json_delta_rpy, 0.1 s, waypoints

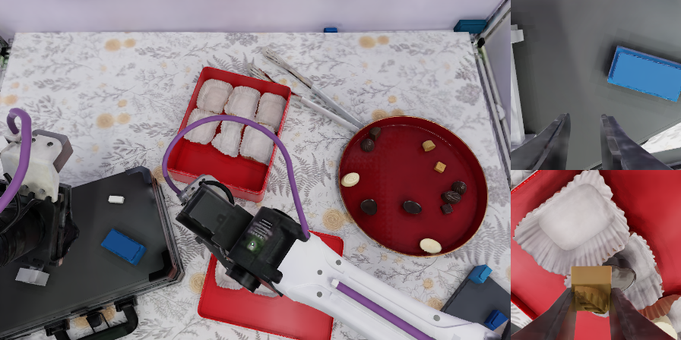R 231 15 99, 21 22 -95, 66 -75 -3, 21. L 259 256 229, 51 -13 -85, -25 -97 -1, 17. Camera 146 -1 755, 34 -2 -94, -3 -100 1

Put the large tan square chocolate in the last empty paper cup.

{"right": {"position": {"x": -3.5, "y": 10.1, "z": -19.1}, "rotation": {"roll": -1.3, "pitch": -0.2, "yaw": -1.1}, "grip": 0.11}, "left": {"position": {"x": -0.3, "y": -0.5, "z": 0.2}, "rotation": {"roll": -0.2, "pitch": 0.2, "yaw": -0.1}, "grip": 0.20}}
